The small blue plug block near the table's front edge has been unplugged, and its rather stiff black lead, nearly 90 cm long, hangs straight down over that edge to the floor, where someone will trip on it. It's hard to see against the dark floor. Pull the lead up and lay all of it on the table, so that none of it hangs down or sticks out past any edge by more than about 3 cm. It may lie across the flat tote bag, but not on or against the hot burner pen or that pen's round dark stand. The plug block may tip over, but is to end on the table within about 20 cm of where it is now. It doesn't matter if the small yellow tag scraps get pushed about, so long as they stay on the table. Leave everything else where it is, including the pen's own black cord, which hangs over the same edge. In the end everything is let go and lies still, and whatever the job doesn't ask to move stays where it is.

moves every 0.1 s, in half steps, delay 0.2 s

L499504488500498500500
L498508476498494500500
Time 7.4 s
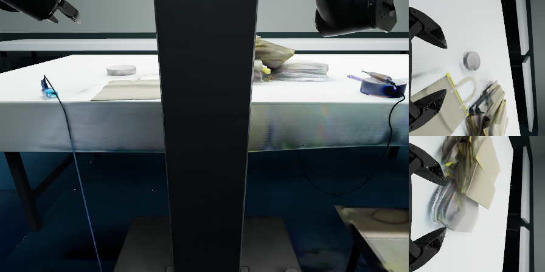C524 R614509508471559576594501535093e575500408 L392506486530557576593502462092e427489375

L494520448496486500500
L493528426494482500500e555460430
L491538398492474499500e528372360
L488546379488472501500
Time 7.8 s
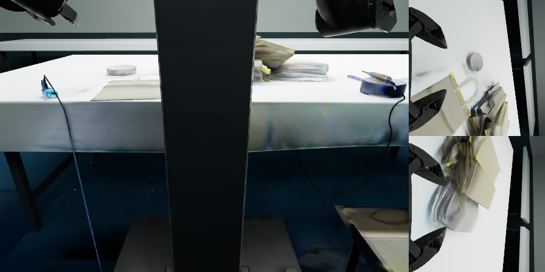C524 R614509508471559576594501535093e575500408 L392509478524558578595501469092e432480366

L486560359482472501494
L492560360484472497494e496280414
L496562360482472495493e499312454
L499564364482472497495
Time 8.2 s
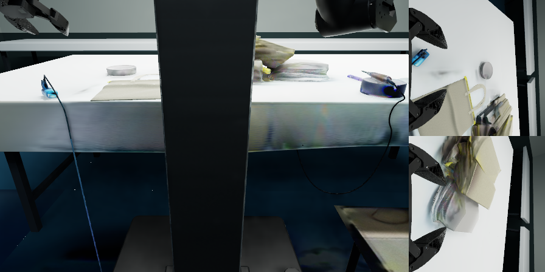C524 R614509508471559576594501535093e575500408 L388518453505562578600501493088e435446343

L502572388488474497495
L505580401490474497500e504464498
L509596431492478497493e494508500
L514612449494482496494
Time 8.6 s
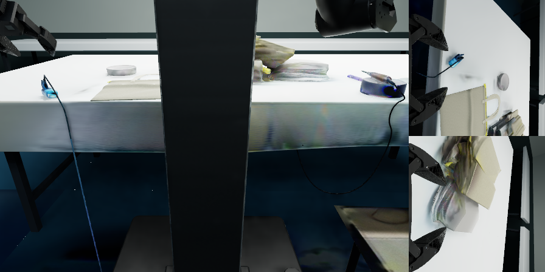C524 R614509508471559576594501535093e575500408 L387530434492567574600501510083e436431339

L516620473498482496491
L517624481498482496494e489580513
L515626489500484498491e479582519
L515630491498488498493
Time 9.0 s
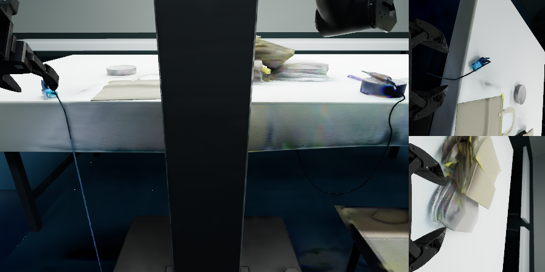C524 R614509508471559576594501535093e575500408 L389556425482570569597501524073e436443341

L514630497498488496489
L506628506500490498492
L503612508502492500490e477588546
L505598508502494498493e469574546
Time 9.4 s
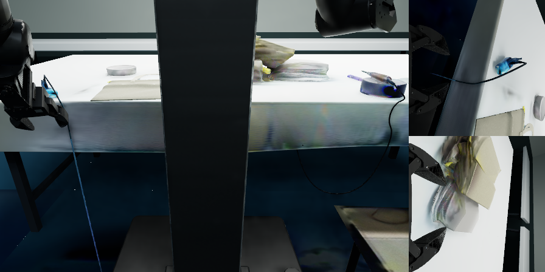C524 R614509508471559576594501535093e575500408 L390578424478571567595501530063e434458346

L504568506498500498494
L504544506
L500520504
L500508502e484504507
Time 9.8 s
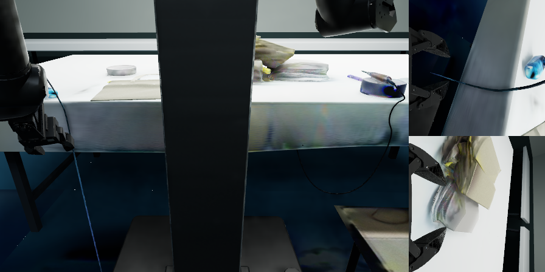C524 R614509508471559576594501535093e575500408 L390593425476571566594500533055e431469353

Le484498503
hold
hold
hold
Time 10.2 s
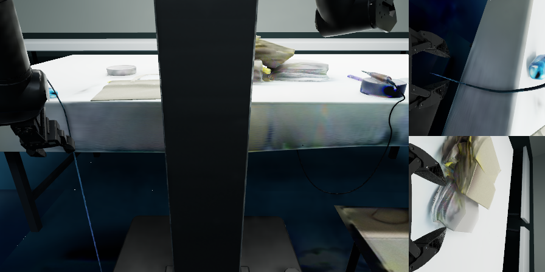C524 R614509508471559576594501535093e575500408 L391594426477571567594500533055e430471354

hold
hold
hold
hold
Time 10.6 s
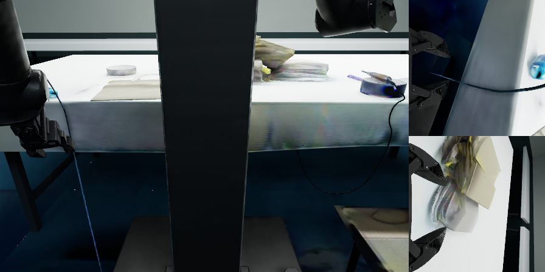C524 R614509508471559576594501535093e575500408 L391594425477571567594500533055e430472355

L506514506
L515528511
L528554526502498500490
L538572533502498500490e496562556
L539572539502498498484e490560563
L533566542500502498489
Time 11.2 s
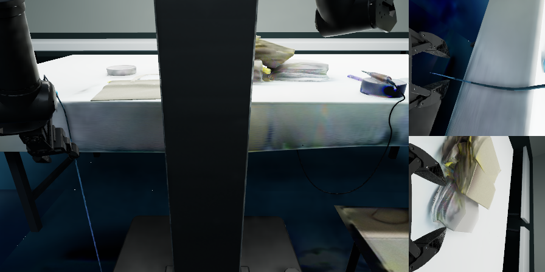C524 R614509508471559576594501535093e575500408 L395605429475571566594501535046e431480362

L509546545500500500484
L496528550500500500488
L491514541500500500488e476516530
L490508533502500500493e474510524
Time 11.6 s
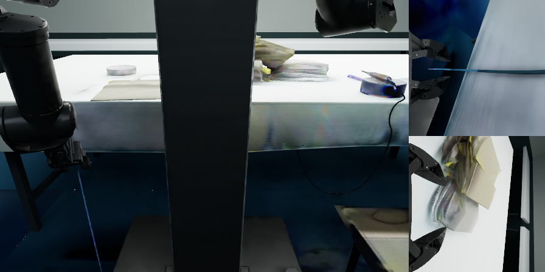C524 R614509508471559576594501535093e575500408 L396613437475571566594500535029e429487371

L501506518500504500472
L507504510500502498475
L502500504500500500484
L502500504
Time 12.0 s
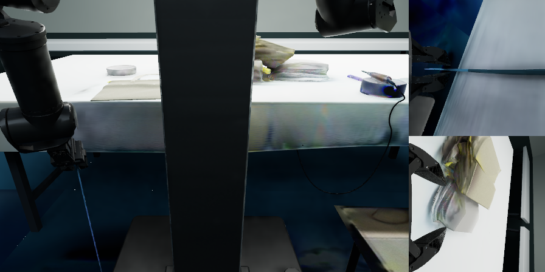C524 R614509508471559576594501535093e575500408 L396614439476571566594500534004e427488374

L502500504
L504500504
L502500504
L502500504
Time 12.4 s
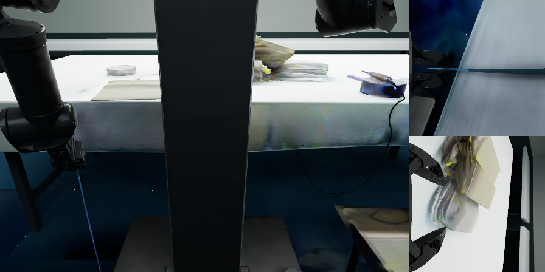C524 R614509508471559576594501535093e575500408 L395614439475571566594501534003e427488374

L502500504
hold
L500492494
L499486488500502500497
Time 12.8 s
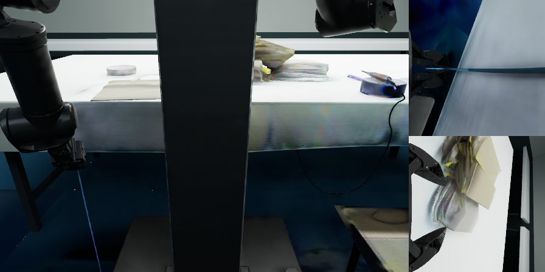C524 R614509508471559576594501535093e575500408 L396613440476570567594500534003e427488373

L494472468498504502497
L489458459498506504497
L479440455495512510497e452436449
L469428458493516515497e440424448
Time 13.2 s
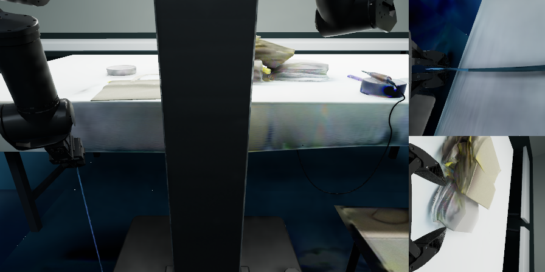C524 R614509508471559576594501535093e575500408 L396609436477570567595501532003e424482368

L458414473490528523497
L446406480488534529497
L431396493488536533497
L429396493486538533497
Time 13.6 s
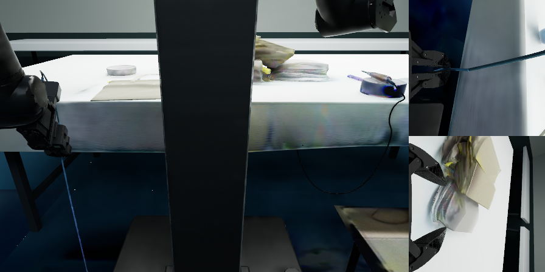C524 R614509508471559576594501535093e575500408 L388592431477571567597518515003e412467360

L432394499484540535497
L432394501485540537497e444388500
L439396510485546539497e454390507
L437396514483548543497
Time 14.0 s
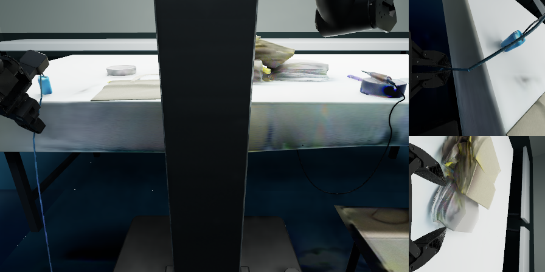C524 R614509508471559576594501535093e575500408 L375572430477572566590542486003e397445359

L440394528481552545497
L446396534479554548497
L451406548481554545497
L458414557481552543497e490426527
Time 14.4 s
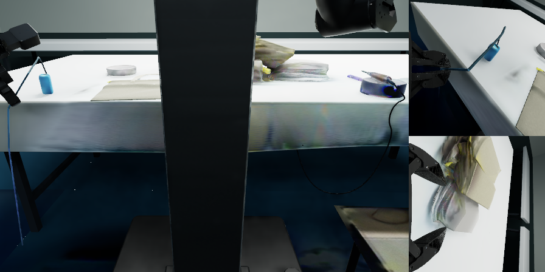C524 R614509508471559576594501535093e575500408 L363551434477573564560562450003e389425363

L468436580483548541497e484456529
L473454598485544537497
L486470619486544533497
L491478627486544533497
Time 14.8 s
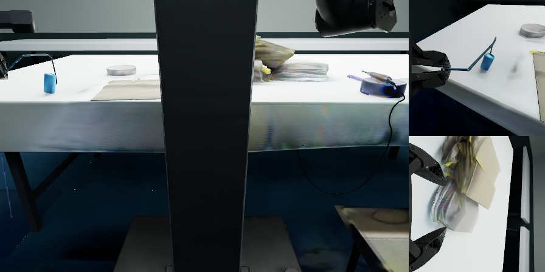C524 R614509508471559576594501535093e575500408 L355538451477576561514565425003e384413373

L495482629486544533497
L493482631486544531497
L493484629486542531497e467524566
L489486627488542531497e471530568
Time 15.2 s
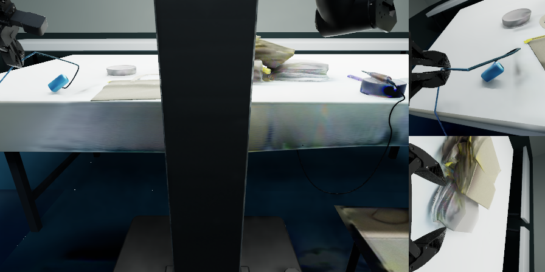C524 R614509508471559576594501535093e575500408 L353535475478578559475554420003e376416386

L493494629490540529497
L489500631490536527497
L495512629488536525497
L493514629488534523497
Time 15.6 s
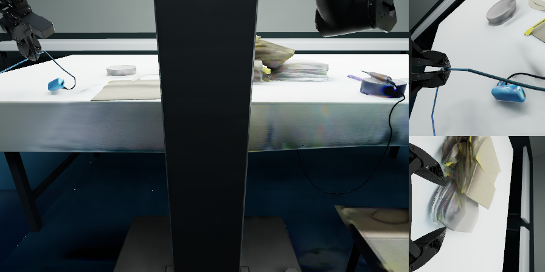C524 R614509508471559576594501535093e575500408 L351535500478579558444539427003e371422401

L495518627489534521497
L493516629490534523497
L493516629490532523497
L495514633491532521497
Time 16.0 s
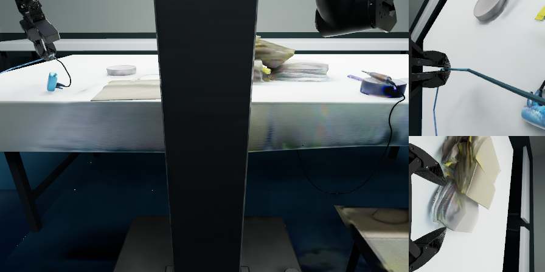C524 R614509508471559576594501535093e575500408 L349539520479581555424523439003e370431418

L496520621491528519497
L496524611493524519497
L498536588495518512497
L499544568497514508497
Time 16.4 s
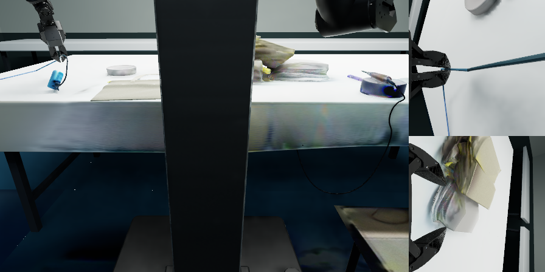C524 R614509508471559576594501535093e575500408 L348543543479582554411506456003e375441439

L497550546496508506497
L499548536496506504497
L502540522496504504497
L499528512
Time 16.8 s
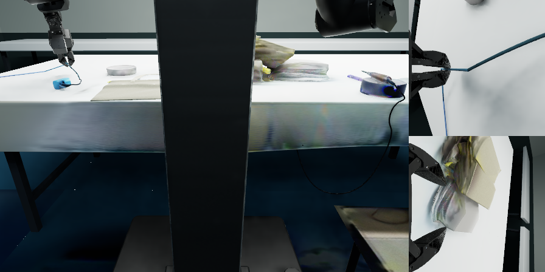C524 R614509508471559576594501535093e575500408 L348552555480582554407502463003e384448453

L500514504
L502506500
L502504498
hold
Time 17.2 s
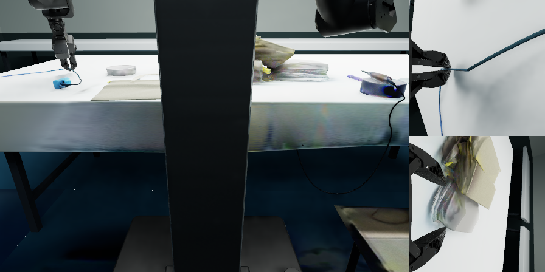C524 R614509508471559576594501535093e575500408 L347555556479582553407500463003e388451458

hold
hold
hold
hold
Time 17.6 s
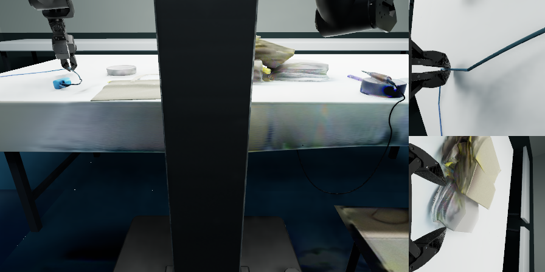C524 R614509508471559576594501535093e575500408 L348555556479582553407500463003e388452458

hold
L510492495502508500497
L519482491504516500497
L539462479510530499497
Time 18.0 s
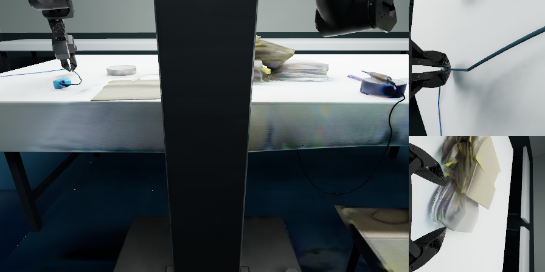C524 R614509508471559576594501535093e575500408 L349555556481582555406501467003e385449454

L556444474514542499497
L569436461514550497497
L573432461514552497497
L573430461516552497497
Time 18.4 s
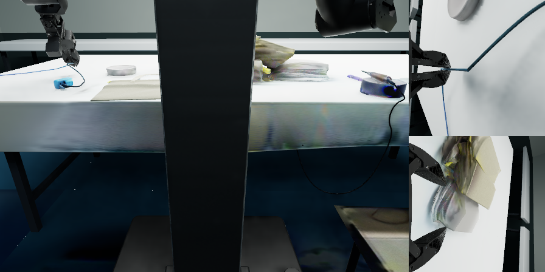C524 R614509508471559576594501535093e575500408 L359546551497577564400502493003e377443444

L574430463516552497497
L571432461516552499497
L570430463516552499497
L554456468510534499497
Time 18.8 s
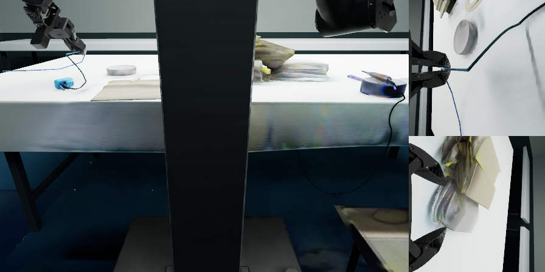C524 R614509508471559576594501535093e575500408 L375532543525569568405502532003e372436431

L538478475504518500497
L519518483496494502497
L499546490490472503497
L495568486484462501497
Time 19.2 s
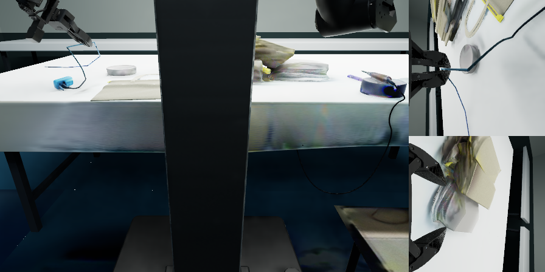C524 R614509508471559576594501535093e575500408 L382527538533567566410500544003e370434426

L497574488482460503497
L499576490482462503497
L499576490482462501497
L497574488484464503497
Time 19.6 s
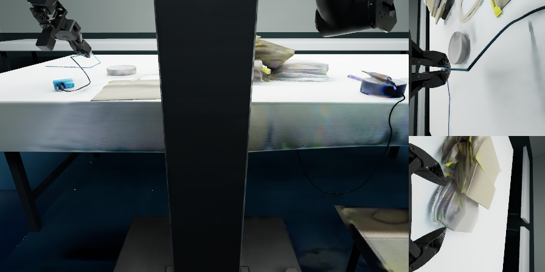C524 R614509508471559576594501535093e575500408 L379541536511575565401502515003e371436428

L495570490484466503497
L497550492488474501497
L500532498494484502497
L498516500498494502497
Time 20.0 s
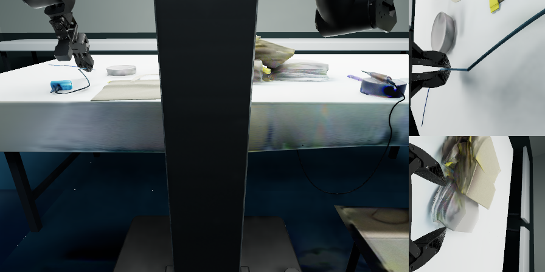C524 R614509508471559576594501535093e575500408 L378554534495581558400501490003e373440434

L504508498
hold
hold
L500502500500500500519
